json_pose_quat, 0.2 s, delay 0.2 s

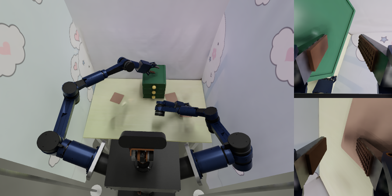R 489 -329 33, 22 -74 -64, -17 61 -77, 45. L 686 -48 282, 38 -66 -64, 32 -56 77, 46. Camera -187 -29 1282, 52 3 -85, 4 -100 -1
{"right": {"position": [0.489, -0.329, 0.033], "rotation": [0.064, -0.125, 0.896, -0.421], "gripper": 0.045}, "left": {"position": [0.686, -0.048, 0.282], "rotation": [0.408, 0.876, 0.233, 0.110], "gripper": 0.046}}

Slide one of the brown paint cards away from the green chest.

{"right": {"position": [0.469, -0.325, 0.033], "rotation": [0.054, -0.104, 0.899, -0.423]}, "left": {"position": [0.684, -0.049, 0.281], "rotation": [0.408, 0.877, 0.230, 0.109], "gripper": 0.045}}
